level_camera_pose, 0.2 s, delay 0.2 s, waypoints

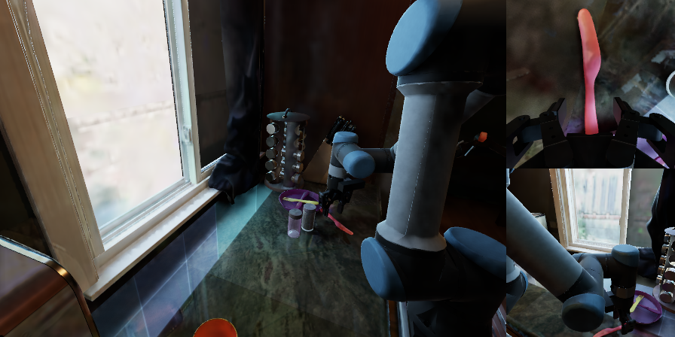R 309 518 786, 0 100 0, -94 0 -35, 55. Camera 551, 1 40 92, 100 -1 0
R577629446500600500406500465055

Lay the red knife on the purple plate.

R577632446500600500406500466055
